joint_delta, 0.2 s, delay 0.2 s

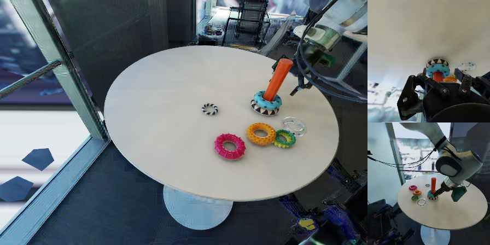R joints -8 31 -14 -109 44 119 -141, 566 -104 65, 0 52 -85, -100 -3 -3, 88. Camera 274 497 457, 59 -36 -72, -50 -86 2

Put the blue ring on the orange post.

R485442470556438378557500
